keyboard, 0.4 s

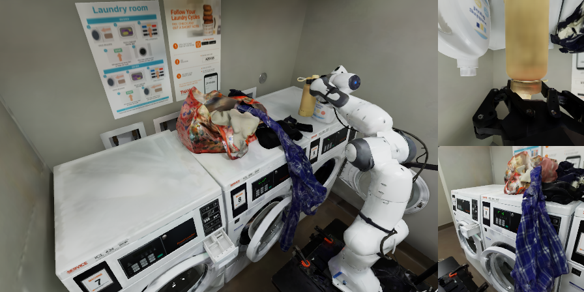R 582 429 1254, -14 30 94, -99 -1 -14, 70. Camera 752, 0 60 80, 100 0 0

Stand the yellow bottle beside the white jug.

> d11 f25 w51 e4 x40
